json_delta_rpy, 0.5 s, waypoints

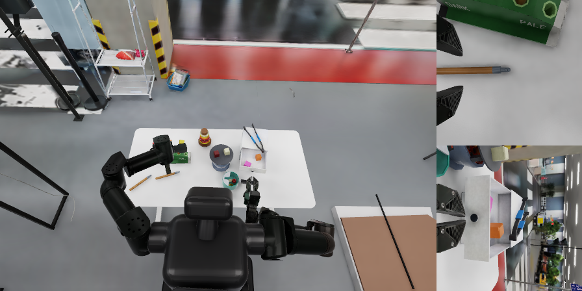R 406 -239 140, 97 -13 -21, -13 -99 0, 6. L 481 267 83, -3 5 -100, -94 -35 1, 45. Camera -169 -22 1339, 55 -1 -83, 1 -100 2

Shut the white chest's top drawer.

{"right": {"position": {"x": 0.1, "y": -0.3, "z": 0.0}}, "left": {"position": {"x": -3.3, "y": 8.2, "z": -6.6}, "rotation": {"roll": 1.8, "pitch": 0.5, "yaw": 0.0}}}
